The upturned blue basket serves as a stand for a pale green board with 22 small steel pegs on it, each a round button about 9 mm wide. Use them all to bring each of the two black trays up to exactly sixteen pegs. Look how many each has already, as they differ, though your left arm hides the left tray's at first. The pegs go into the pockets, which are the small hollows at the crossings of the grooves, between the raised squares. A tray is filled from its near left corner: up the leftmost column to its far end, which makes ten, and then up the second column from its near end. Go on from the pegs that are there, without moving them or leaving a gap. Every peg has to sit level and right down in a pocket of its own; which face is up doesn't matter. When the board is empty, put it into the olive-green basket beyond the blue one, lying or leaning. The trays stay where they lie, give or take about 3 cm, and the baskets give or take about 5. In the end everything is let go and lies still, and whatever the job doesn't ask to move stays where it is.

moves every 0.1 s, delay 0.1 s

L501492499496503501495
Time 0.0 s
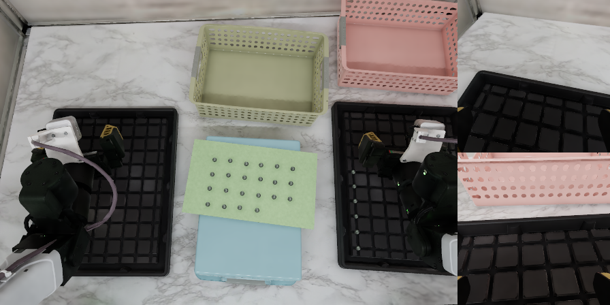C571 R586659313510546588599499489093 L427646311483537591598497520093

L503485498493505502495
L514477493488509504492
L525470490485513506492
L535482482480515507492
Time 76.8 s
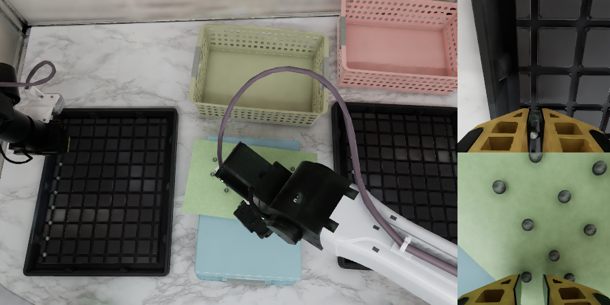C571 R512650274487598514571499570018 L405666310500599511600501499007

R500497500
R500497500
R499499499 L500501499
R499500498 L499503499
R498502498 L499504499
R498503497 L499505499
R498503498 L499506499
R498503499 L499507498
R499502500 L499507498
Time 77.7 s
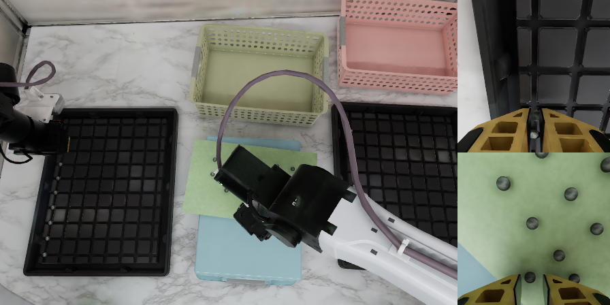C571 R512651273487598514571499571018 L405666310500599511600501499007

R499503500 L499508497
R499502499 L499508497
L499507498
L500507498
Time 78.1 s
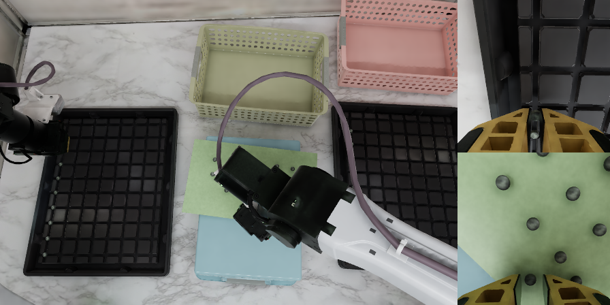C571 R512652273487598514571499571018 L405667310500599511600500500007

L500507498
L500506498
L500505498
L500504498
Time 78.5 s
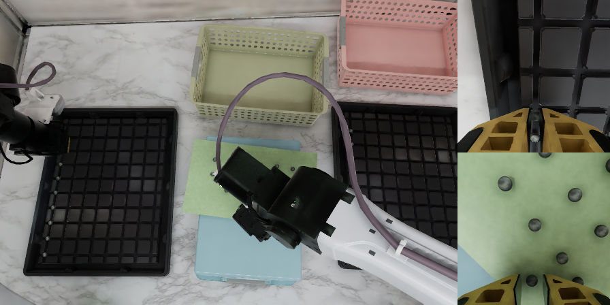C571 R512652273487598514571499571018 L405668309500599511600500500007

L500503498
hold
hold
hold
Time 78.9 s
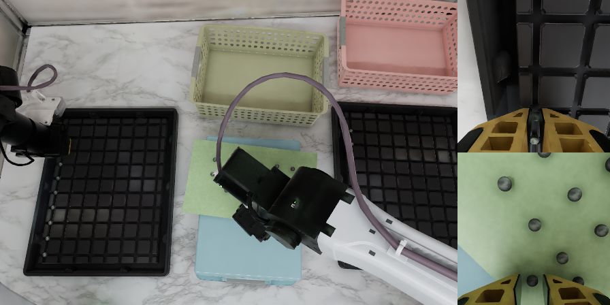C571 R512652273487598514571500570018 L405669309500599511600500500007

hold
R500500500500500500495 L500499501
R500500500500499500495 L500499501501500500500
R500500500500500500493
R500500500500500500494
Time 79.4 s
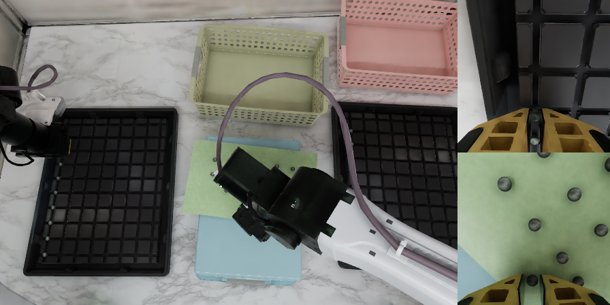C571 R512652273487598514571500570011 L405669309500599511600500499007

R500500500500500500495
R500500500500499500495
R500500501500500500495
R500500500500500500495
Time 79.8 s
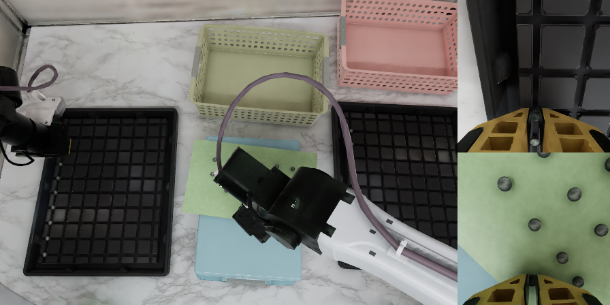C571 R512652273487598514571500570007 L405669309500599511600500499007

R500500500500500500506
hold
hold
hold
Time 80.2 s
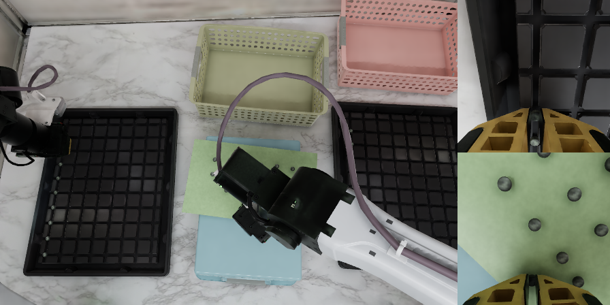C571 R512652273487598514571500570007 L405669309500599511600500500007

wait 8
L499498501
L499497501
L499497502
L500497502
L500497502
L500497502
L500497502
L500497502
L500497502
L499497502
L499497503
L499497503
L500498502
hold
hold
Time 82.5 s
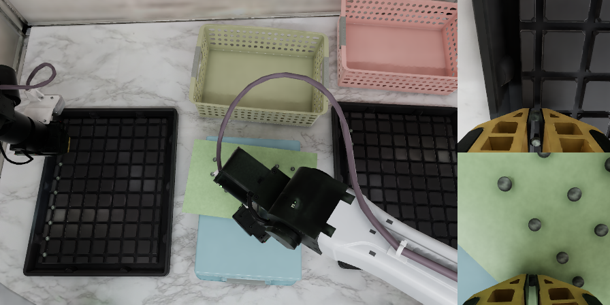C571 R512652273487598514571500570007 L405668310499599512600501500007

hold
L502498500
L503495500
L506491501
L508487501
L509490499
L509493497
L505498494
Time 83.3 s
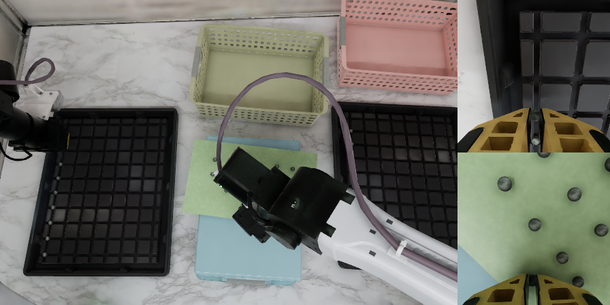C571 R512652273487598514571500570007 L405666312499599513600501499007

L501500493
L500501493
L499501493
L499502493
L500502493
L500502493
L500502494
L500502493
L500502493
L500502493
L500501495
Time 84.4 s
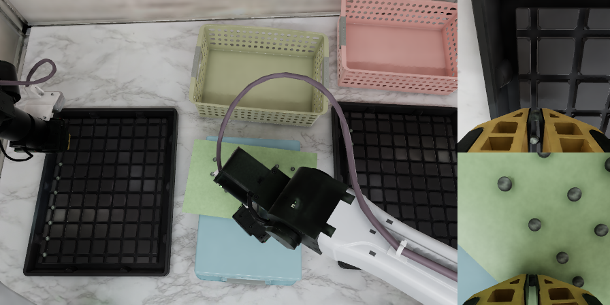C571 R512652273487598514571500570007 L405667311500599512600500499007

L500499498
hold
hold
hold
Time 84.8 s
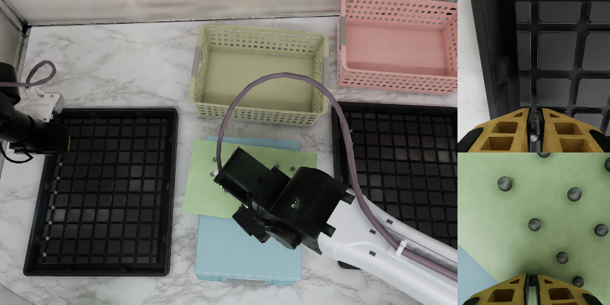C571 R512652273487598514571500570007 L405666310500599512600501499007

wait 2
L500502499
L500504498
L499504498
L499504499
L498503501
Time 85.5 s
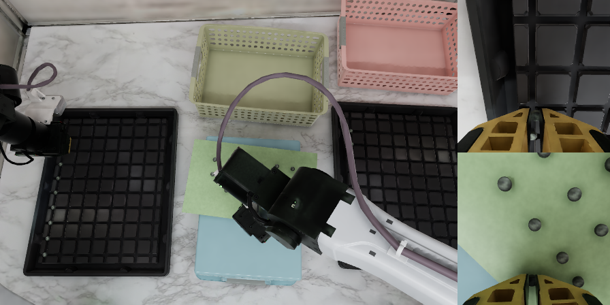C571 R512652273487598514571500570007 L406668309500599511600500499007

L498503502
L498503503
L497502504
L497502504
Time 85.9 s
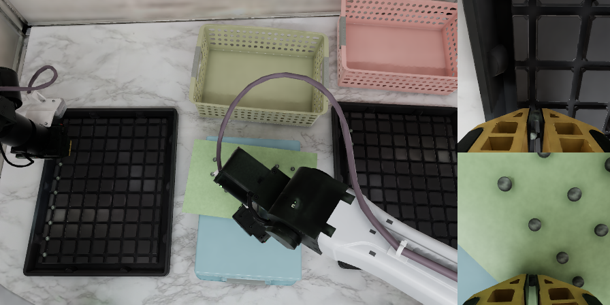C571 R512652273487598514571500570007 L406668308500600510600500499007

L498501504
L498501504
L498501505
L499500505
L498500505
L499501504
L499500503
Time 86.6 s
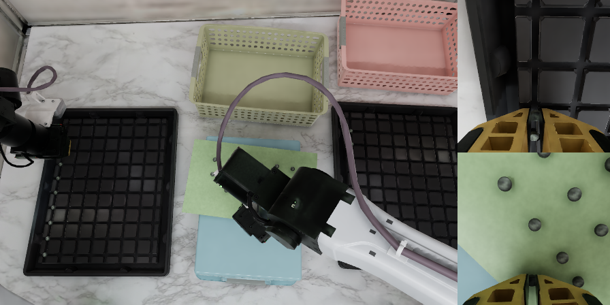C571 R512652273487598514571500570007 L405668308500599511600500500007

hold
hold
hold
hold
L500501501
L500501502
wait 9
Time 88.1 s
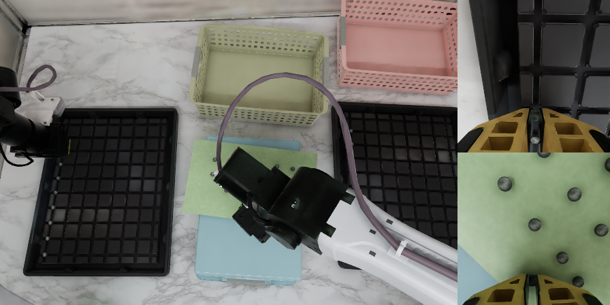C571 R512652273487598514571500570007 L405668309500599512600500500007

hold
L500502499
L500503498
L501503498
L500503499
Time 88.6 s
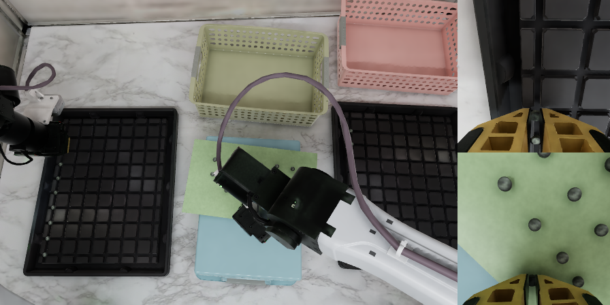C571 R512652273487598514571500570007 L405668310500599512600501500007

L500502499
hold
hold
hold
